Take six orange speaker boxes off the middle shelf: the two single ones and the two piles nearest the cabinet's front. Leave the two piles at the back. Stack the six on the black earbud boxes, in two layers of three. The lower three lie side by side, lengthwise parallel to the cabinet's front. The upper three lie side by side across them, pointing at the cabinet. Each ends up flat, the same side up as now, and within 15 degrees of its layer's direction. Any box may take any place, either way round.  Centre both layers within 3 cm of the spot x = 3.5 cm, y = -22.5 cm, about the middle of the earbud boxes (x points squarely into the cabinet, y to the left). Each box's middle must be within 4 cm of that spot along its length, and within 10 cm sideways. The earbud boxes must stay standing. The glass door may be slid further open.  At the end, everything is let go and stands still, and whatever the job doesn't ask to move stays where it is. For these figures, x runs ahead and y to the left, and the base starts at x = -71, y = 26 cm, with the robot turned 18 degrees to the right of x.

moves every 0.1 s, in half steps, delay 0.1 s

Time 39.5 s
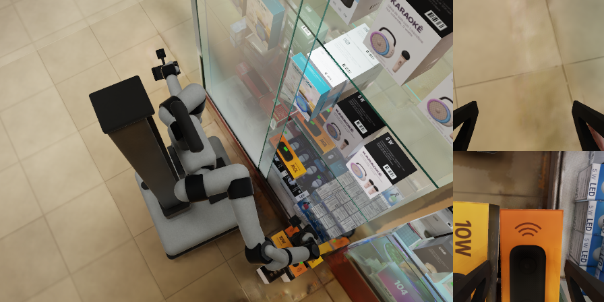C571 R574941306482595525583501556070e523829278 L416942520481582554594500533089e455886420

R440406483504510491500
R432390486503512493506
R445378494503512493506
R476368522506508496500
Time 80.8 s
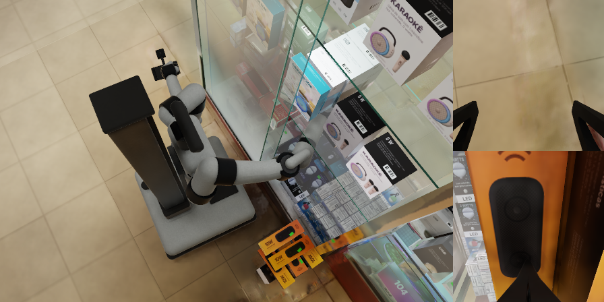C571 R608880416510599505586489549000e545812346 L416942520481582554594500533089e455886420

R506496505
R503496504
R503496504
R504496502
R504496502
R504496502
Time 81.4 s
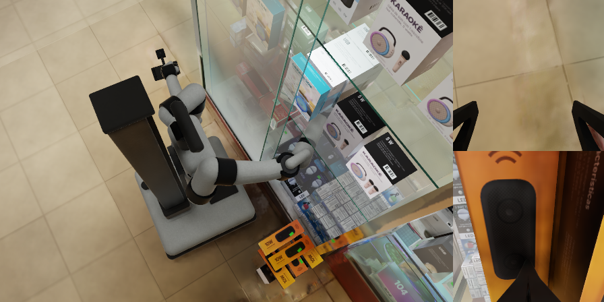C571 R609880416511599506586487549000e545812347 L416942520481582554594500533089e455886420

R501496503
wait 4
R504502502
R505508503
R504518502
R498528499
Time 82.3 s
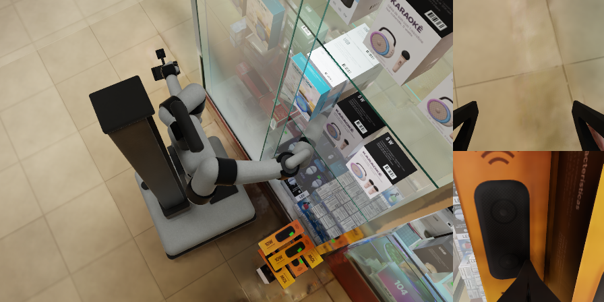C571 R610880417512599506586486549000e545812347 L416942520481582554594500533089e455886420

R496530498
R495536497
R488534492
R482534487
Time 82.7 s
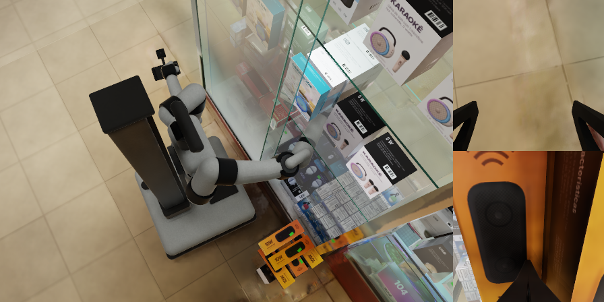C571 R611881417514599508586484549000e545813347 L416942520481582554595500533089e455886420

R475534482495500506500
R466536478494500513500
R460538477493500515500
R459538474491500515500
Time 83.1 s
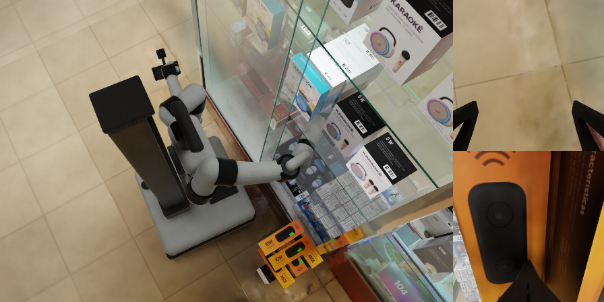C571 R609880417515599508585483550000e545813345 L416942520481582554595500533089e456886420

R465538475491502515500
R463538476492502516500
R463540476492500516500
R463540474491500515500
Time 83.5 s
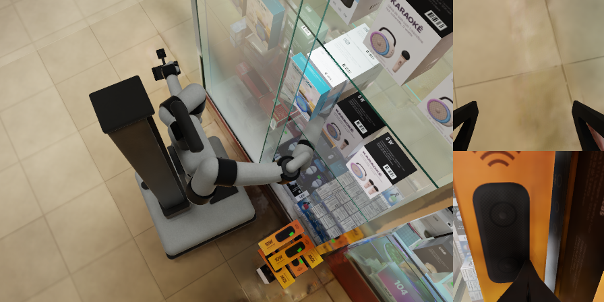C571 R606880416513599507586485550000e545812343 L416942520481582554595500533089e456886420

R466540478491500514500
R467542476491500515500
R465542475491502515500
R466540478491502515500
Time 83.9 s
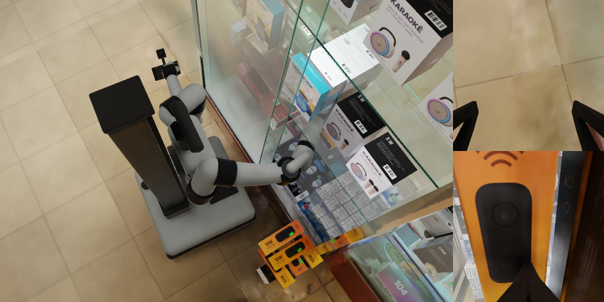C571 R605881415511599506586488550000e545812342 L416942520481582554595500533089e455886420

R473542478491500514500
R474540481494500513500
R476542480494500513500
R500500500500500500500
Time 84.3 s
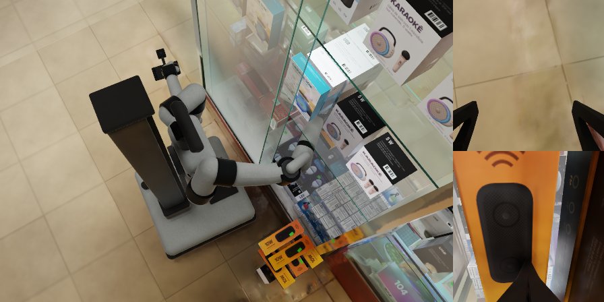C571 R604881415510599505586488550000e545812342 L416942520481582554595500533089e455886420

hold
R497502497
R499504493
R497506497
R497506497
R495506497
R495506496
R495506497
R497504497
R496504498
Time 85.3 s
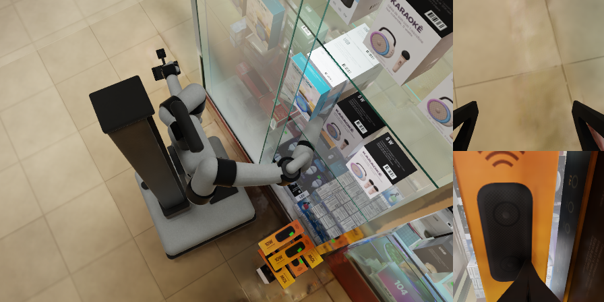C571 R604880415511599506586488550000e545811342 L416942520481582554595500533089e455886420

R496504498
R498504499
R498504499
R496492498
R497480497
R494474493497502507540
R495472491493502510540
R497474492493502510540
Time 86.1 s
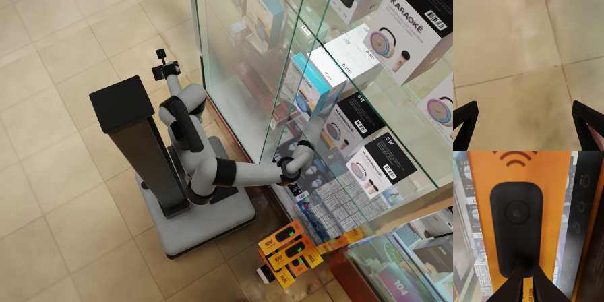C571 R602880411504600501587496549029e545810342 L416942520481582554595500533089e455886420

R498476495497502507540
R496480505500500504536
R504482506502500501522
R507484508501500498507
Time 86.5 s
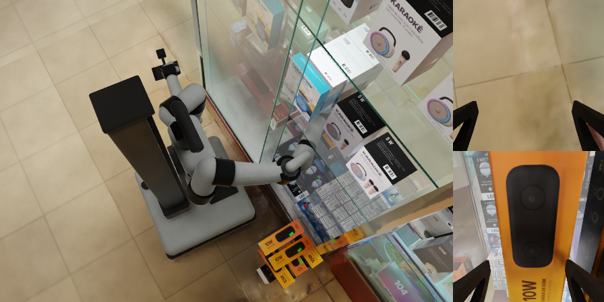C571 R601879409498600498588502548077e545809343 L416942520481582554595500533089e455886420

R507482510
R508482510
R510482507
R508486506
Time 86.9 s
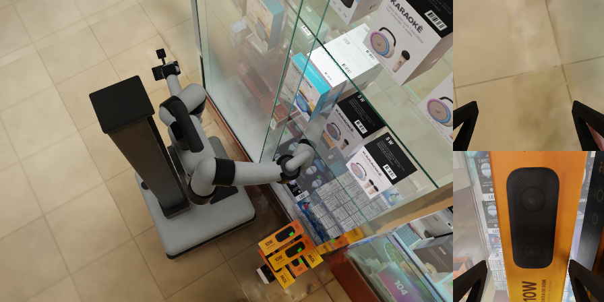C571 R601878410498600499588502548077e545809343 L416942520481582554595500533089e455886420

R505492503e497488503
R504496502
hold
R497504501
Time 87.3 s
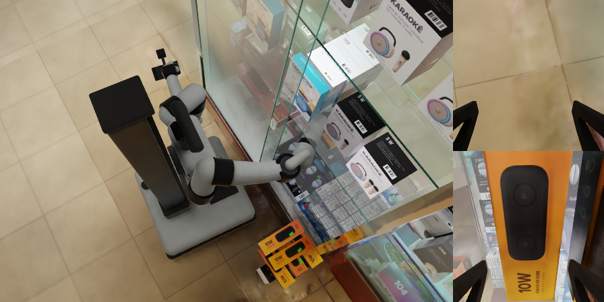C571 R602876411500600499588501548077e544807344 L416942520481582554595500533089e455886420

R497504501
hold
R498504499
hold
hold
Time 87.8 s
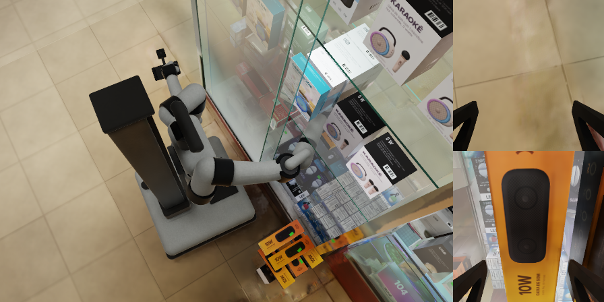C571 R601877411499600499588501548077e544808344 L416942520481582554595500533089e455886420

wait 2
R500506500501498498500
R500510500
R498512499
R496514500
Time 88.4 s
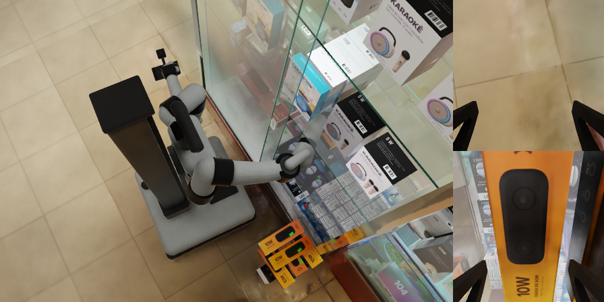C571 R602877411501600499587500549077e544808344 L416942520481582554595500533089e455886420

R496520500
R496522500
R498520499
R498516499
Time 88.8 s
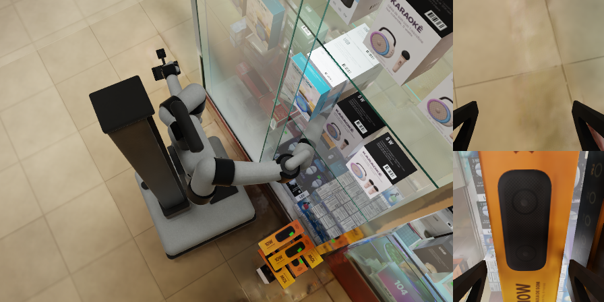C571 R601880411500600500587500549077e545809344 L416942520481582554595500533089e455886420

R498516499
R498518499
R498520499
R501516498500500500489
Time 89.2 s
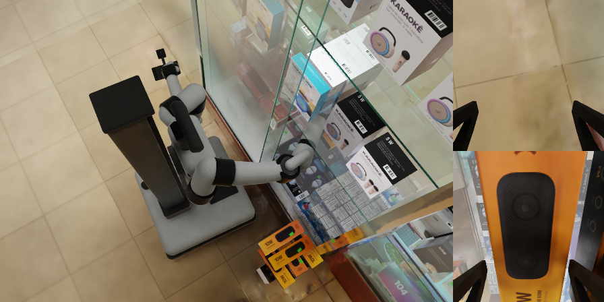C571 R601882411500600500587500549077e545810344 L416942520481582554595500533089e455886420

R501508498500500500489
R501504498499500497460e498494504
R501502498498500499460
R499504497498500499460
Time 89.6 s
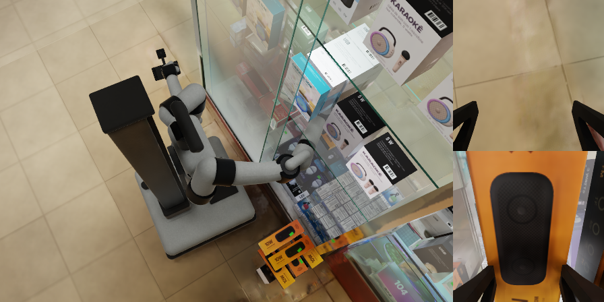C571 R601883411501600500587499549055e545810344 L416942520481582554595500533089e455886420

R501502498500500500460
R501502498500500500460
hold
R498492495
R497482492
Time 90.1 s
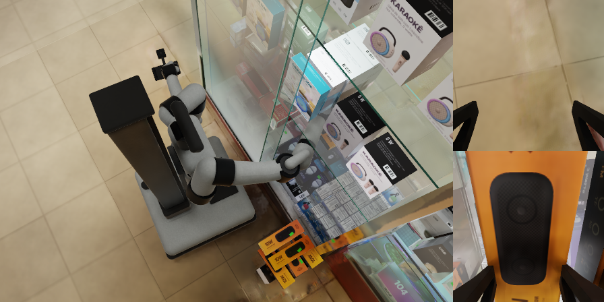C571 R601883411501600500587499549055e544809343 L416942520481582554595500533089e455886420

R494476480501502498490
R494474466
R492474432505506494490
R487474406507510490490
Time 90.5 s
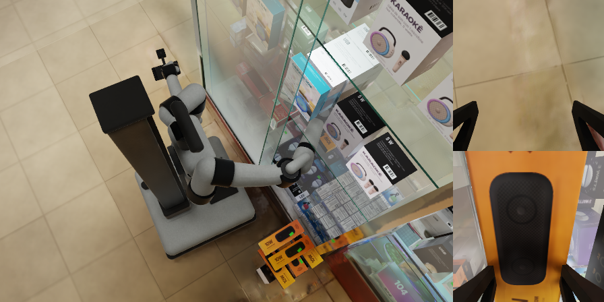C571 R597882405501600501587498549056e544807334 L416942520481582554595500533089e455886420

R480476374504516491490
R478474362502520492490
R472470361501522494490
R468468366500522496490
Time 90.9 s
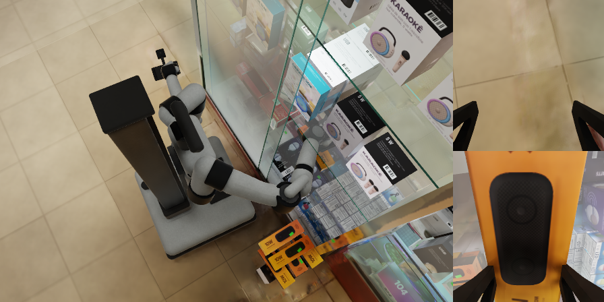C571 R590880380504600502592495539056e540799313 L416942520481582554594500533089e455886420

R464468369499526497490
R463470368498528499490
R460474369500530500490
R458478368500534500490
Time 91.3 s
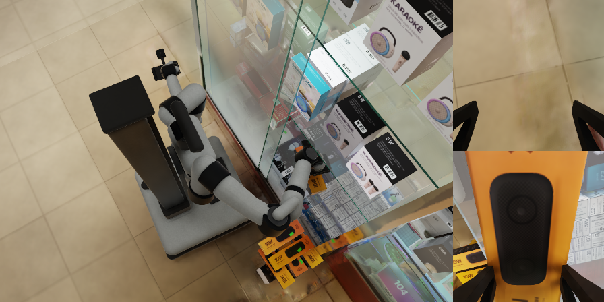C571 R580877354503600500597497523056e527792294 L416942520481582554594500533089e455886420

R457482370502536501490
R456484371503538499490
R457486370504540500490
R457488370504542500490
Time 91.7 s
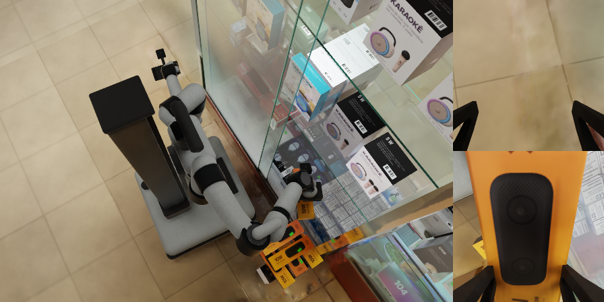C571 R570877328500600500600500498056e510786282 L416942520481582554594500533089e455886420

R464498369504544497490
R466508374504546497490
R474528375503550499490
R483546375503552499490
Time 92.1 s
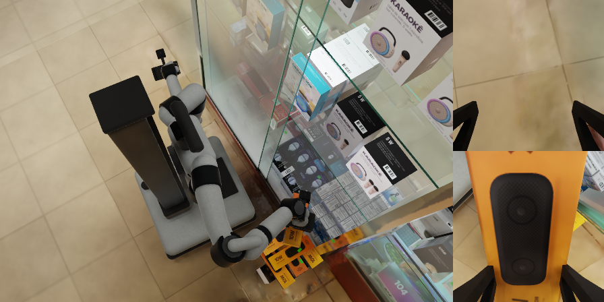C571 R562879303501600501594500467056e497784275 L416942520481582554594500533089e455886420

R495570383500552500490
R498586395501552503490
R516598410500548500490
R525608428500544500490
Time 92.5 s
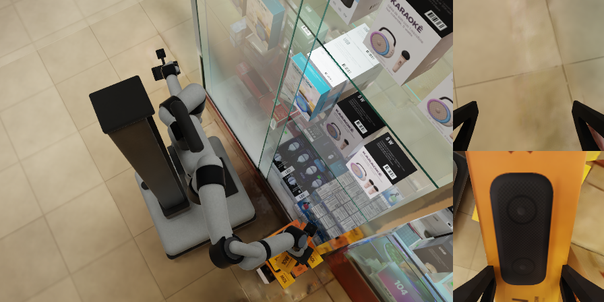C571 R563895280501600501576499435056e501788276 L416942520481582554594500533089e455886420

R535616444499542502490
R546618453499540502490
R548618474502530501490
R536620484502522501490e569604517
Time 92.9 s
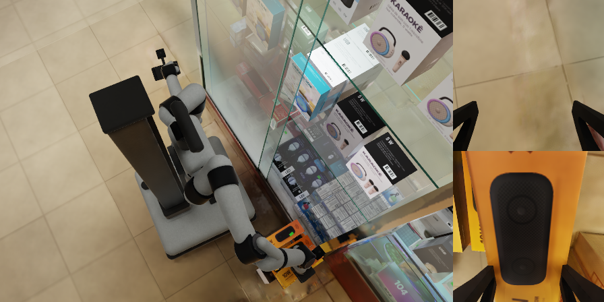C571 R570918268500600499556499417056e517801279 L416942520481582554594500533089e455886420

R517602497502512501490e543586511
R501582498
R492554498
R506530496
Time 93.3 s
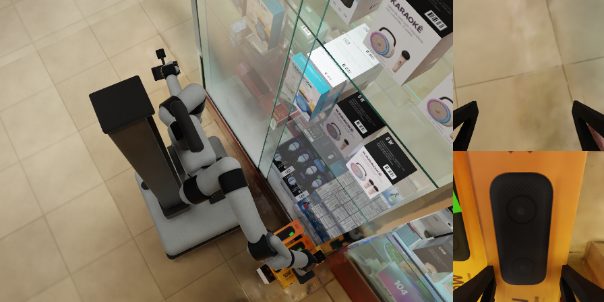C571 R570937268497600500553502415056e525814282 L416942520481582554594500533089e455886420

R522510501
R519506502
R513504501
R510502498
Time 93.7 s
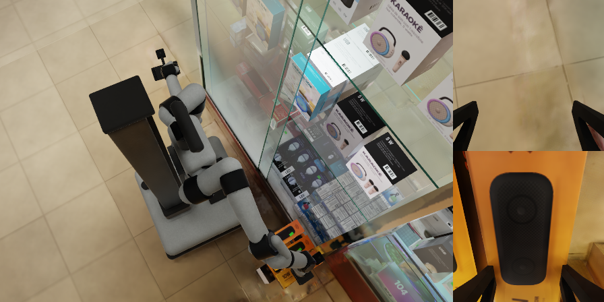C571 R571938268498600500552501415056e526817283 L416942520481582554594500533089e455886420

R509500500
R509498500
R509498500499500497516
R509498500499500497516
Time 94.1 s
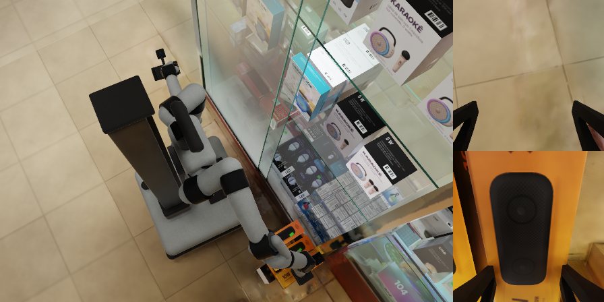C571 R571939267499600500552501415057e526818283 L416942520481582554594500533089e455886420

R509498500499502497514
R509496500
R504498500
hold
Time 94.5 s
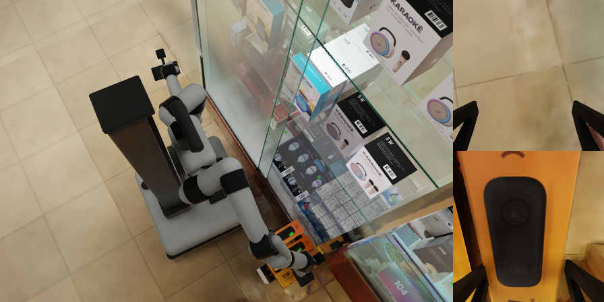C571 R572939267500600499552500414070e526817283 L416942520481582554594500533089e455886420

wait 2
R502486501
R502472501
R503462504
R500456496
R490438498
R485420504
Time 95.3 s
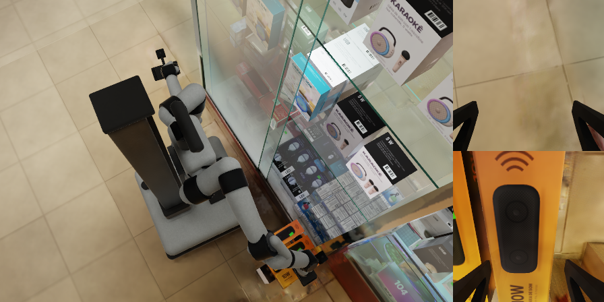C571 R573930268500600500552500415070e523810281 L416942520481582554594500533089e455886420

R472400507
R457392511
R454414509
R465434504
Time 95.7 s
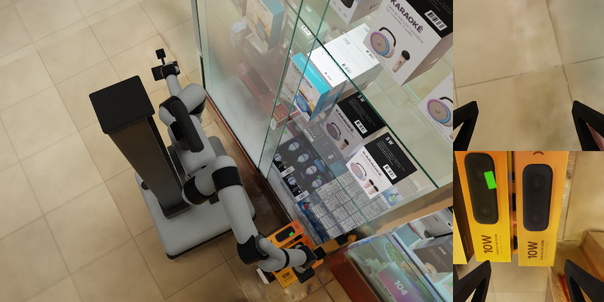C571 R566911271500600500552500415070e515798278 L416942520481582554594500533089e455886420

R479468501
R487492505
R490502502
R491502500
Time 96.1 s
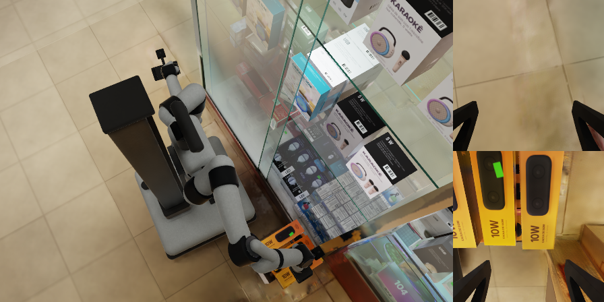C571 R565907270501600499551499414070e510793276 L416942520481582554594500533089e455886420

R491502500
R495500502
hold
hold
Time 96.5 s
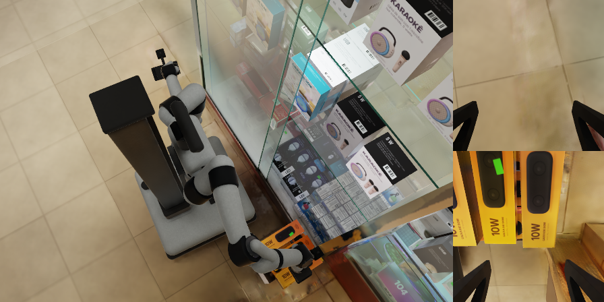C571 R564907270500600499551499414070e510793276 L416942520481582554594500533089e455886420

hold
hold
hold
hold
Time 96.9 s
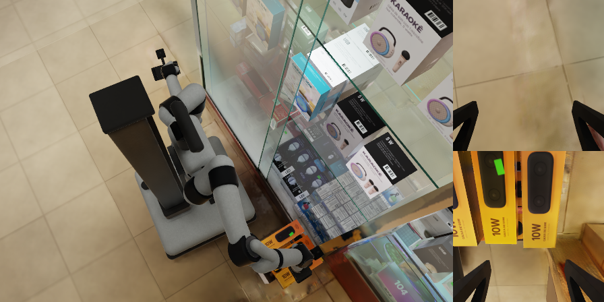C571 R564907270500600499551499414070e509793276 L416942520481582554594500533089e455886420

hold
hold
hold
hold
